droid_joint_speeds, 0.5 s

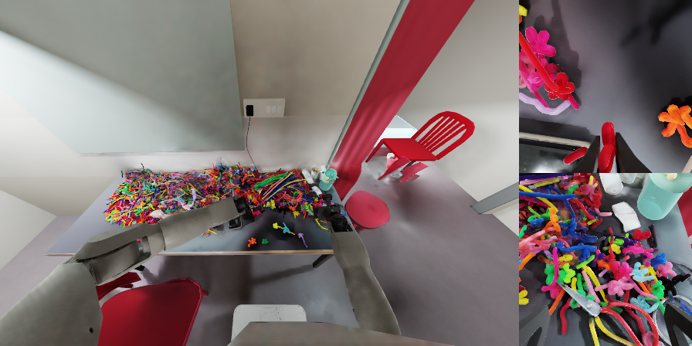R joints 7 -9 -1 97 0 -40 0, 586 -297 154, 77 -9 -63, 0 -99 14, 89. L joints 48 41 -84 -85 26 49 29, 536 121 95, 8 -19 -98, -94 -34 -1, 11. Torso joints -135. Base. Camera 157 61 899, 69 1 -73, 0 -100 -1

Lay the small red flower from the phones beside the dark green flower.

[0.00, 0.00, 0.00, 0.00, 0.00, 0.00, 0.00, 0.01, -0.06, -0.29, -0.14, -0.10, 0.03, 0.18, -0.21, 0.92, 0.000, 0.000, 0.000, 0.000]
